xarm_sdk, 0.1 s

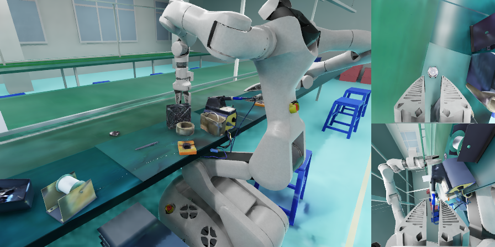R 153 -182 188, 47 87 -14, -22 -4 -97, 40. L 487 -62 66, -1 -4 -100, -98 -19 2, 54. Camera -287 745 462, 62 -67 -40, -73 -69 1
right.set_servo_cartesian([153.4, -181.5, 187.8, -98.3, 10.1, -30.1])
right.set_gripper_position(284)
left.set_servo_cartesian([486.6, -61.6, 66.5, 179.0, -2.3, -79.2])
left.set_gripper_position(380)

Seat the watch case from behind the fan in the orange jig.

right.set_servo_cartesian([153.3, -181.5, 187.8, -98.3, 10.0, -30.1])
right.set_gripper_position(291)
left.set_servo_cartesian([487.8, -64.9, 63.6, 179.3, -2.0, -79.0])
left.set_gripper_position(397)
